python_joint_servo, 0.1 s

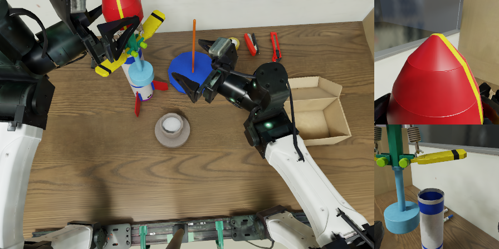R joints 15 74 54 22 -37 -2, 375 -52 370, 62 78 1, 78 -62 3, 97. L joints -8 84 94 -11 48 -1, 398 70 499, 57 -82 -3, -82 -57 3, 68. Camera 54 -25 835, 34 -2 -94, -7 -100 0
right.servo_j([0.259, 1.293, 0.937, 0.387, -0.645, -0.033])
right.gripper.move(0.097)
left.servo_j([-0.145, 1.463, 1.645, -0.189, 0.835, -0.021])
left.gripper.move(0.068)

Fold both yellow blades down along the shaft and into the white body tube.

right.servo_j([0.349, 1.404, 1.133, 0.304, -0.584, -0.009])
left.servo_j([-0.088, 1.605, 1.909, -0.251, 0.883, -0.027])
left.gripper.move(0.027)
